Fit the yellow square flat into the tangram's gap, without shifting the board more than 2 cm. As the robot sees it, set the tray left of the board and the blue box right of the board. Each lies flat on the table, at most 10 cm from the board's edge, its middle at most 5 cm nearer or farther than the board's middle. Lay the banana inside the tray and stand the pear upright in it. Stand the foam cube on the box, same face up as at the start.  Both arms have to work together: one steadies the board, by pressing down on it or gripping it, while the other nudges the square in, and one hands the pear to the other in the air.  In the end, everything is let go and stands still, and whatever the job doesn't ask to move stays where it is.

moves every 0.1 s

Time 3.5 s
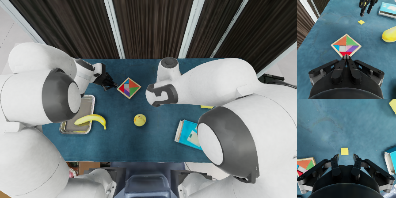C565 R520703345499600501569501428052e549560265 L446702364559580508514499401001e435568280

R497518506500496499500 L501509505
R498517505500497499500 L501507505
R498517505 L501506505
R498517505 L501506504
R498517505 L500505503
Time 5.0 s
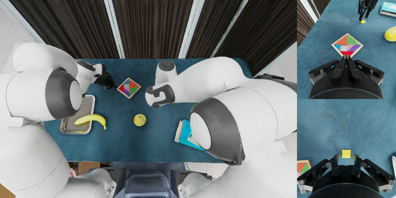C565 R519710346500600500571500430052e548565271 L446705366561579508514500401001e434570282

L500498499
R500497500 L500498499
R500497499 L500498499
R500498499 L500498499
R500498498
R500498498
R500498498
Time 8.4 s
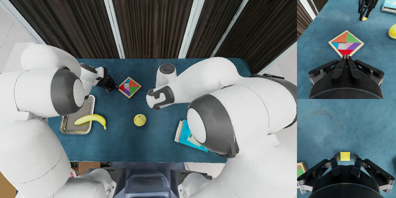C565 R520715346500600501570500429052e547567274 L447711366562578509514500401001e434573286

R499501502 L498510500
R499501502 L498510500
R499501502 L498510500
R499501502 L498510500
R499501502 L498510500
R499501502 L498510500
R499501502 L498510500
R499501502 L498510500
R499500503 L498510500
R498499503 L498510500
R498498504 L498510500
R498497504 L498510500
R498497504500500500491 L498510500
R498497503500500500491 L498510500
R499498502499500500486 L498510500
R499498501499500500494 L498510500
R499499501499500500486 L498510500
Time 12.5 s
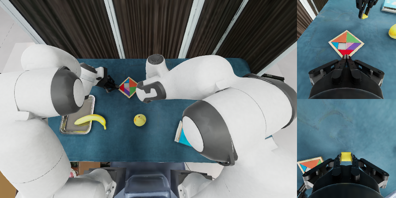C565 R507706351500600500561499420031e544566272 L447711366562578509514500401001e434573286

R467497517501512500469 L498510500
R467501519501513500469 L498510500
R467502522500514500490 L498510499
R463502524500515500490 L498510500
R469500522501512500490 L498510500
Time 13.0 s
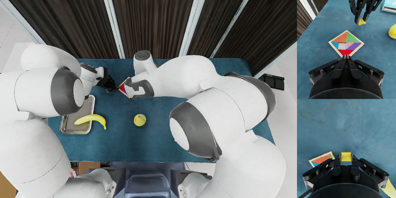C565 R491705356500600499545500411031e537571275 L447711366562578509514500401001e434573286

R466500523501512500490 L498510500
R464500523501513500490 L498510500
R460499525501515499490 L498510499
R467498522501512499490 L498510499
R465499523501512499490 L498510499
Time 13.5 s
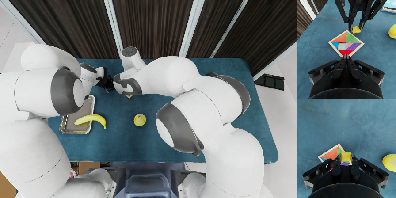C565 R477705361500600499530499405031e530577278 L447711366562578509514500401001e434573286

R465500523501512500490 L498510499
R466501524501512500490 L498510499
R470501523501510500490 L498510499
R475503521501509500490 L498510499
R480505518502508500490 L498510499
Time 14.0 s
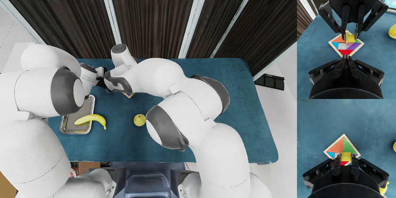C565 R466706366500600499518499402031e524585281 L447711366562578509514500401001e434573286

R484505516502508500490 L498510499
R487505514502507500490 L498510499
R491502512501505499490 L498510499
R494502511501503499490 L498510499
R497502510 L498510499
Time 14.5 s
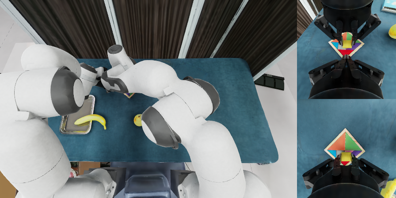C565 R462709368501600499512499401031e521590282 L447711366562578509514500401001e434573286

R498504510 L498510499
R499505509 L498510499
R499504508 L498510499
R499501508 L498510499
R499498508 L498510499
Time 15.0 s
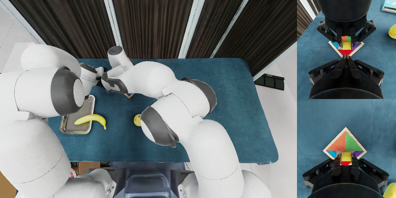C565 R461712368501600498512498401031e521592283 L447711366562578509514500401001e434573286

R499496508 L498510499
R499495508 L498510499
R499495507 L498510499
R499497504 L498510499
R500499502 L498510499
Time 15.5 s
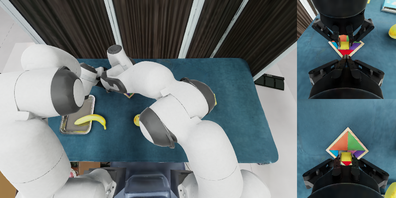C565 R461711370501600500511500401031e520592283 L447711366562578509514500401001e434573286

L498510499
L498510499
L498510499
L498510499
L498510499
L498510499
L498510499
L498510499
R501501502500501501490 L498510499
R502502503 L498510499
R503503505 L498510499
R503503507500502501490 L498510499
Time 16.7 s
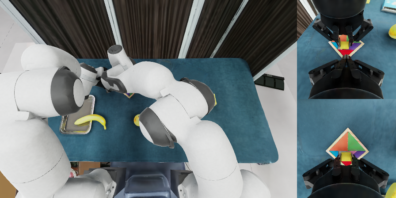C565 R462711370501600500510500401031e520592283 L447711366562578509514500401001e434573286

R502502506 L498510499
R501502506 L498510499
R500501505 L498510499
R499500504 L498510499
R499500504 L498510499
R499500504 L498510499
R499500503 L498510499
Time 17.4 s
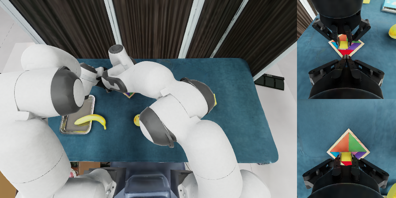C565 R462711371501600500509500400031e520593283 L447711366562578509514500401001e434573286

R499501502 L498510499
L498510499
L498510499
R498500499 L498510499
L498510499
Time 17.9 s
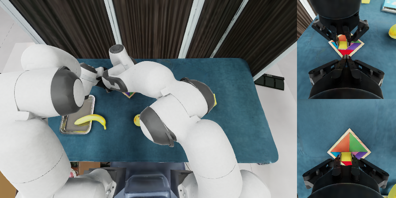C565 R462712372500600500509500400031e520593284 L447711366562578509514500401001e434573286

L498510499
L498510499
L498510499
L498510499
R501500500500500499514 L498510499
R501500500500500499513 L498510499
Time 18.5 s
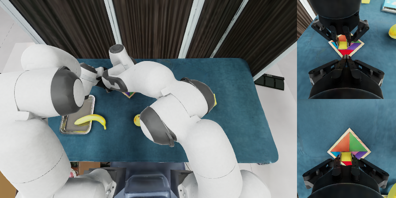C565 R462712372500600500508500400034e520593284 L447711366562578509514500401001e434573286

R501500500500500499513 L498510499
R501500500500500499508 L498510499
R501500499 L498510499
L498510499
L498510499
L498510499
L498510499
L498510499
L498510499
R501500500500499499495 L498510499
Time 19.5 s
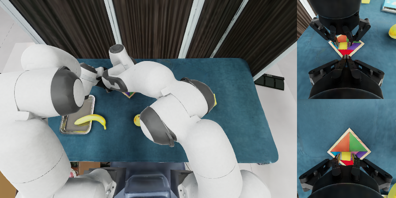C565 R462712372500600500508500400044e520593284 L447711366562578509514500401001e434573286

R501500500500499499495 L498510499
R501500500501499499491 L498510499
R500499500501500500495 L498510499
R500499500501500500491 L498510499
R500499500500500500495 L498510499
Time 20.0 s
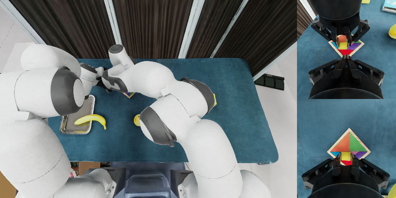C565 R462712371500600500509500400034e520593284 L447711366562578509514500401001e434573286

R501499500500500500490 L498510499
R501499500500500500495 L498510499
R501499500500500500491 L498510499
L498510499
R501500500500500500491 L498510499
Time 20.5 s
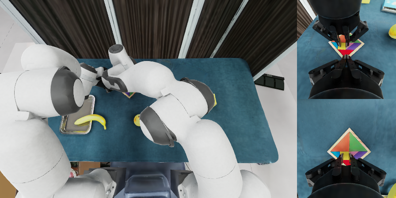C565 R462712372500600500509500400021e520593284 L447711366562578509514500401001e434573286

R501500500500500500495 L498510499
R501500500500500500490 L498510499
R501500500500500500495 L498510499
R501500500500500500495 L498510499
L498510499
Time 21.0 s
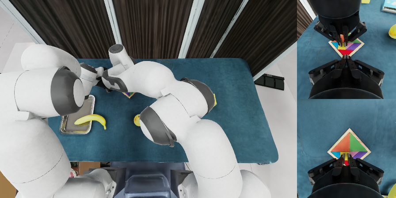C565 R462712372501600500509500400011e520593284 L447711366562578509514500401001e434573286

R500501499 L498510499
R500503499 L498510499
R500504499 L498510499
R500505499 L498510499
R499504500 L498510499
R499504500 L498510499
R499504500 L498510499
R499504500 L498510499
R499504500 L498510499
R499504500 L498510499
R499504500 L498510499
R499504500 L498510499
R499504500 L498510499
R499504500 L498510499
R499504500 L498510499
R499504500 L498510499
R499504500 L498510499
R499504500 L499506499
R499504500 L499502500
R499504500 L500497500
R499504500 L500492500
R499504500 L500483500
R499504500 L500474499
R499504500 L493463487499501506514
R499504500 L487453472498501509506
R499504500 L480454457496502513517
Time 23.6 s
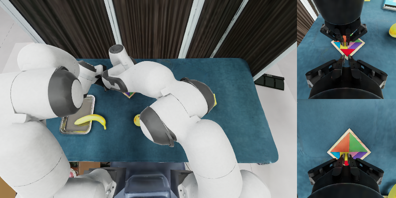C565 R462712372501600500509500400010e520593284 L444707367558581510513503401011e434571283

R499504500 L477457444496501515505
R499504500 L477464437496501515511
R499504500 L478471434496501515515
R499504500 L479474434496501515512
R499504500 L480476435496501515511
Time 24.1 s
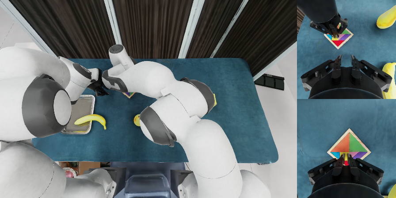C565 R462712372501600500509500400010e520593284 L435700354543590507510503401030e435561271

R499504500 L480476436496500515512
R499504500 L481476437497500515512
R499504500 L481476437497500514511
R499504500 L482477437498500514512
R499504500 L483477437498500513512
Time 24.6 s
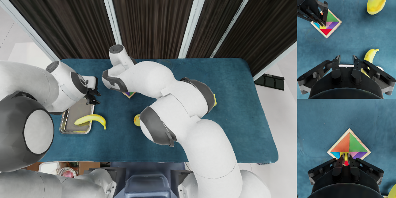C565 R462712372501600500509500400010e520593284 L423696337521598503507501400048e433553256

R499504500 L484478438498500513511
R499504500 L493482450499500508500
R499504500 L494486454500500507511
R499504500 L494490457500500507511
R499504500 L492493458499499508511
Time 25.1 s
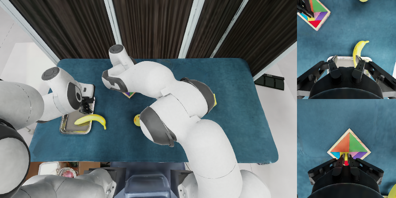C565 R462712372501600500509500400010e520593284 L416693325508600501505501400064e431549244

R499504500 L493494460499499507500
R499504500 L496494464500499506500
R499504500 L500493470500499504500
R499504500 L503496474
R499504500 L505499477
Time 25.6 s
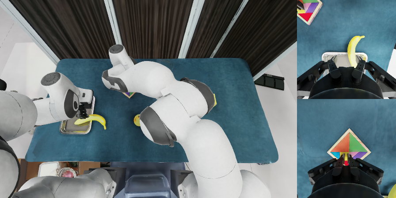C565 R462712372501600500509500400010e520593284 L413693319501600500504500400065e429548240

R499504500 L505502479
R499504500 L505504479
R499504500 L504505480500499502500
R499504500 L504505481
R499504500 L504504482
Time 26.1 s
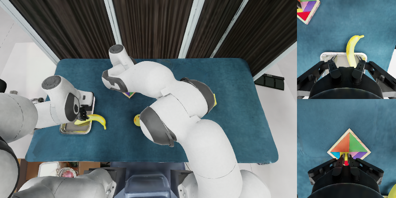C565 R462712372501600500509500400010e520593284 L413695317501600501504501400065e429548240

R499504500 L504503484
R499504500 L504502485
R499504500 L504501486
R499504500 L504501485
R499504500 L504501485
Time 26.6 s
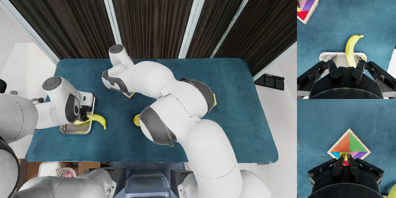C565 R462712372501600500509500400010e520593284 L413696316500600501504501400065e429548240

R499504500 L504500487
R499504500 L504498491
R499504500 L503496495
R499504500 L502494498
R499504500 L501494500
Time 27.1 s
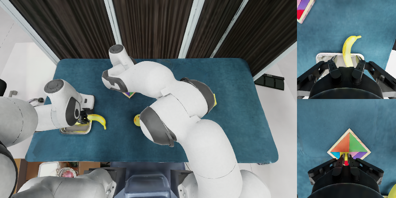C565 R462712372501600500509500400010e520593284 L414696313499600500505500400065e429548238

R499504500 L501496500
R499504500
R499504500
R499504500 L499502499
R499504500 L499502499
R499504500 L499502500
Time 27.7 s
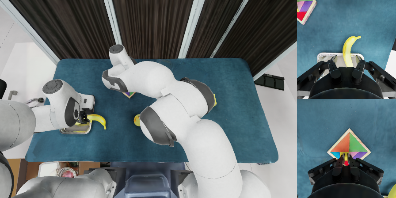C565 R462712372501600500509500400010e520593284 L414695313500600501506501400065e429548236

R499504500
R499504500
R499504500 L499501501
R499504500 L499501501
R499504500 L499501501
R499504500 L498509501500498500500
R499504500 L497517501500496500500
R499504500 L497525501500496500500
R499504500 L497529502500496500500
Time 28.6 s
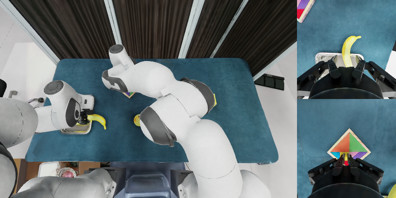C565 R462712372501600500509500400010e520593284 L413698312499600500508501400065e429548239

R499504500 L498529502
R499504500 L500526503
R499504500 L502521505
R499504500 L502517507
R499504500 L502513508
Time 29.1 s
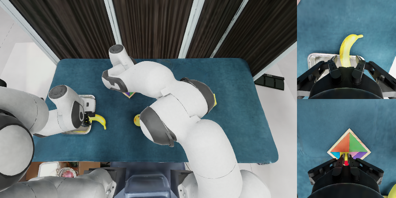C565 R462712372501600500509500400010e520593284 L413705311499600499510499401065e430550249

R499504500 L502512508
R499504500 L501513507
R499504500 L501512507
R499504500 L501510506
R499504500 L500507506
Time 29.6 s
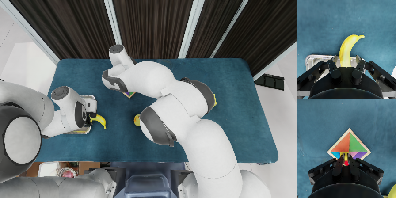C565 R462712372501600500509500400010e520593284 L413708311500600499510499401065e431552253

R499504500 L499505506501501500495
R499504500 L499503507502501500495
R499504500 L499503506502501500487
R499504500 L499503505501501500492
R499504500 L500503503500500500483
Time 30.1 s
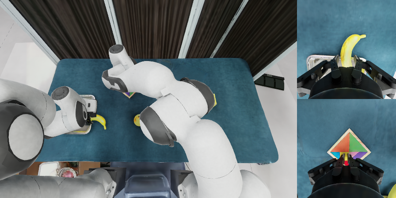C565 R462712372501600500509500400010e520593284 L413709313500600500509500400052e431552254

R499504500 L500502502500500500491
R499504500 L501501501500500500460
R499504500 L501500500500500500460
R499504500 L501499500500500500460
R499504500 L501499499500500500467
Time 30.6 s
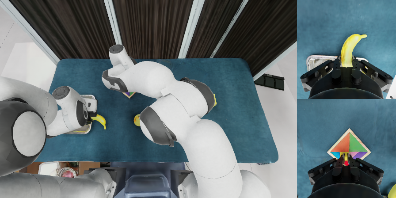C565 R462712372501600500509500400010e520593284 L413709313500600500509500400032e431553255

R499504500 L501499499500500500468
R499504500 L501499499500500500469
R499504500
R499504500
R499504500
R499504500
R499504500
R499504500
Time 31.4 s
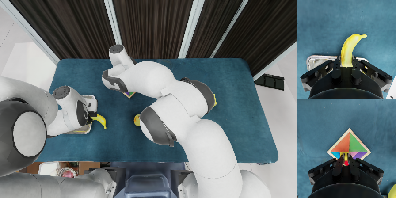C565 R462712372501600500509500400010e520593284 L413709313499600500509500400031e431552255

R499504500
R499504500
R499504500
R499504500
R499504500
R499504500
R499504500
R499504500
R499504500
R499504500
R499504500
R499504500 L500490499500499500490
R499504500 L500480499500498500490
R499504500 L501474500500490500490
R499504500 L501471502501482499490
R499504500 L498474503502477499490
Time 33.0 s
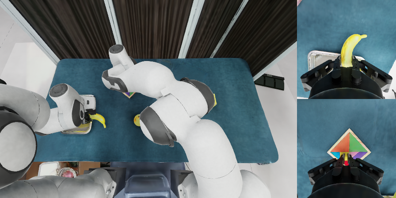C565 R462712372501600500509500400010e520593284 L412704313499600499521500402031e430550249

R499504500 L493479504502475499490
R499504500 L485485505501474500490
R499504500 L477490507500474500490
R499504500 L471493508500473500490
R499504500 L468494511500473501490
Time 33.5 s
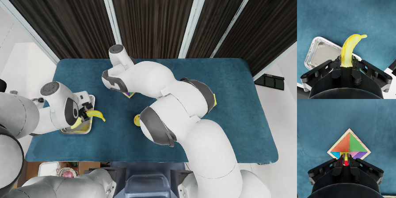C565 R462712372501600500509500400010e520593284 L409700313500600500550500413031e429549243

R499504500 L468495513500473501490
R499504500 L469497514499473501490
R499504500 L470499515499473500490
R499504500 L470502515499472500490
R499504500 L471505515499472500490
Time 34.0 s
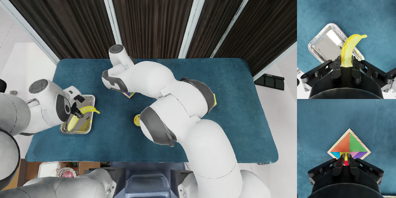C565 R462712372501600500509500400010e520593284 L399697315500600502579501439031e427549244

R499504500 L472507514498472500490
R499504500 L473508514498472500490
R499504500 L473508515498471500490
R499504500 L473508515498471501490
R499504500 L473508515498472501490
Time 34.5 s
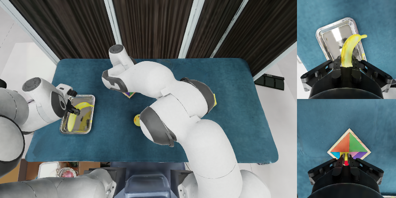C565 R462712372501600500509500400010e520593284 L391698317500600501596501471031e426551248

R499504500 L472509515499472500490
R499504500 L473510514499474500490
R499504500 L477509513499480500490
R499504500 L479510512499481500490
R499504500 L482510512499482500490
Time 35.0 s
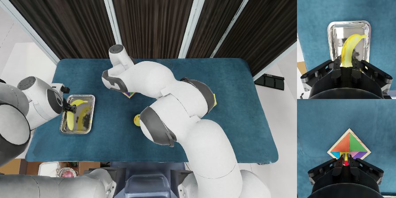C565 R462712372501600500509500400010e520593284 L385700319500600501600500500031e426552253

R499504500 L483510512499483500490
R499504500 L486509511499487500490
R499504500 L487510510499490500490
R499504500 L489512510499492500490
R499504500 L489513510499493500490
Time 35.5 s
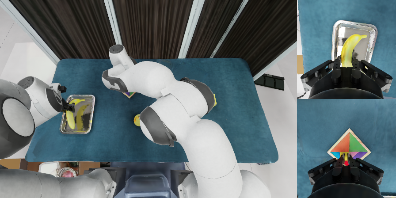C565 R462712372501600500509500400010e520593284 L382701319500600500599500514031e425553256

R499504500 L489513510499494500490
R499504500 L490511510499496501490
R499504500 L492509510
R499504500 L493507510
R499504500 L494506511
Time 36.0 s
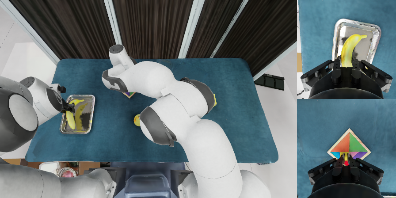C565 R462712372501600500509500400010e520593284 L381703319500600499598500518031e425554258

R499504500 L494506511
R499504500 L495506510
R499504500 L496506507
R499504500 L498504503
R499504500 L499502501
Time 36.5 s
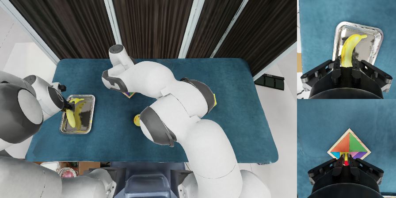C565 R462712372501600500509500400010e520593284 L380705322499600499598501519031e425556262

R499504500
R499504500 L500497499
R499504500 L501496499
R499504500 L501496499
R499504500 L502496499
R499504500 L502497499
R499504500 L502497499
R499504500 L502497499
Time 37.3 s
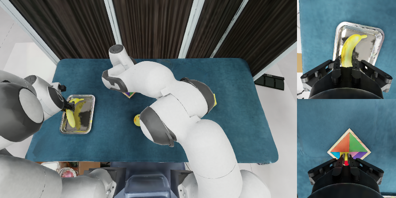C565 R462712372501600500509500400010e520593284 L380705322499600499598502519031e425556262

R499504500 L502497498
R499504500 L502498498
R499504500 L502499497
R499504500 L502500496
R499504500 L501500497
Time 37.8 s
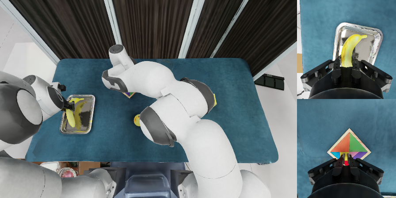C565 R462712372501600500509500400010e520593284 L380704322499600499598501519031e425556261

R499504500 L500500498
R499504500 L500500499
R499504500
R499504500
R499504500 L498505500
R499504500 L497510501
R499504500 L497515501
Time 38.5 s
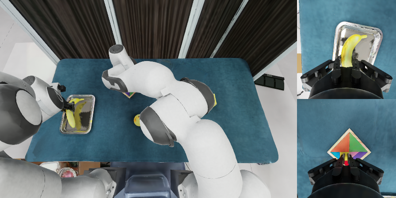C565 R462712372501600500509500400010e520593284 L380704322500600500598500519031e425556261

R499504500 L497520501
R499504500 L497519502
R499504500 L497517503
R499504500 L497514503499501502519
R499504500 L497511505500501501519
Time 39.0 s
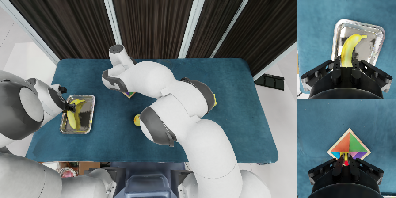C565 R462712372501600500509500400010e520593284 L380708321500600500598500519034e425557264

R499504500 L496508505500501501519
R499504500 L496505504499500501513
R499504500 L496493504
R499504500 L498481503
R499504500 L513468500500502500500
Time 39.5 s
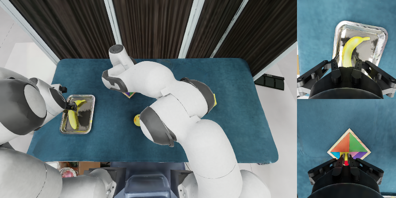C565 R462712372501600500509500400010e520593284 L379708323499600500598501517050e425558265

R499504500 L530458497499504500500
R499504500 L547462495500506499500
R499504500 L559470491500506498500
R499504500 L563481486500507498500
R499504500 L548490483499504498500
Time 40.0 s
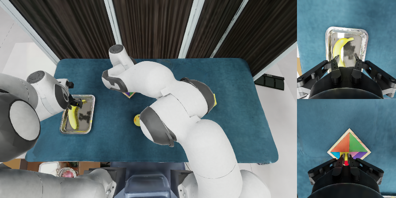C565 R462712372501600500509500400010e520593284 L392700325499600500600501509050e428553256

R499504500 L543495484499504499494
R499504500 L537498486500504499494
R499504500 L535499488500504500494
R499504500 L533498489501504500500
R499504500 L530497490
